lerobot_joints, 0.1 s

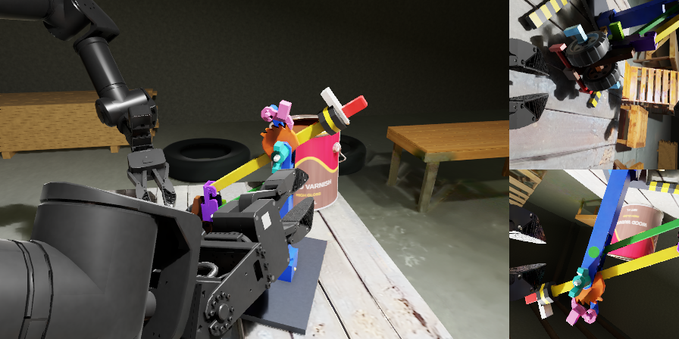R joints 97 -117 -66 -96 32 -1 -34, 571 -153 229, 66 76 -2, -22 21 95, 27. L joints 97 113 45 -104 51 -25 -15, 349 118 51, 23 -86 -46, -97 -25 -1, 23. Camera 424 -588 467, 16 90 -41, 99 -17 0
{"right_j1.pos": 97.0, "right_j2.pos": -116.7, "right_j3.pos": -66.3, "right_j4.pos": -96.2, "right_j5.pos": 32.2, "right_j6.pos": -0.7, "right_j7.pos": -33.7, "right_grip.pos": 29, "left_j1.pos": 97.5, "left_j2.pos": 112.9, "left_j3.pos": 44.7, "left_j4.pos": -103.9, "left_j5.pos": 51.2, "left_j6.pos": -24.9, "left_j7.pos": -14.7, "left_grip.pos": 25}

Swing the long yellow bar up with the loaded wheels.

{"right_j1.pos": 93.7, "right_j2.pos": -122.8, "right_j3.pos": -67.7, "right_j4.pos": -91.6, "right_j5.pos": 38.3, "right_j6.pos": 10.2, "right_j7.pos": -38.4, "right_grip.pos": 30, "left_j1.pos": 97.5, "left_j2.pos": 112.9, "left_j3.pos": 44.7, "left_j4.pos": -103.9, "left_j5.pos": 51.2, "left_j6.pos": -24.9, "left_j7.pos": -14.7, "left_grip.pos": 25}
